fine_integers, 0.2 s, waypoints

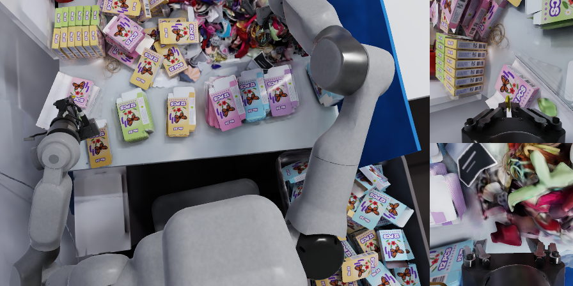R 563 -409 37, -6 -34 -94, 99 -17 0, 69. L 528 328 63, 71 7 -70, -70 -6 -71, 7. Camera 109 -29 1145, 17 -4 -98, -21 -98 0
56329,-40920,3691,22096,18569,-3908,6862,52818,32761,6327,-18226,16630,-6866,663

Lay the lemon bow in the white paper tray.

56435,-40867,3645,22135,18580,-3813,6926,52754,32837,6170,-18267,16644,-6828,0
